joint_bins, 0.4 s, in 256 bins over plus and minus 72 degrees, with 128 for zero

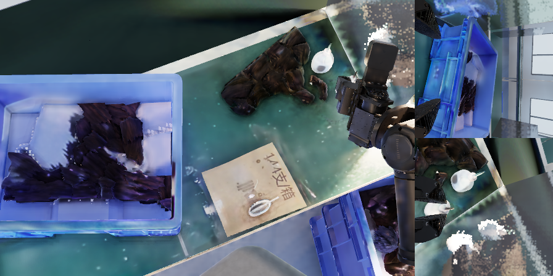R joints -1 -18 -23 -113 -57 66 -48, 462 -474 74, 55 -38 -75, -56 -83 0, 16. L joints 74 6 7 -148 9 -4 -5, 259 232 190, 95 -12 -29, -12 -99 3, 92. Camera 134 2 1101, 30 -12 -95, -38 -93 0

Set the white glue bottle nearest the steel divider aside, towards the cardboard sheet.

132 130 128 118 115 130 113 17 128 128 128 128 128 128 128 255
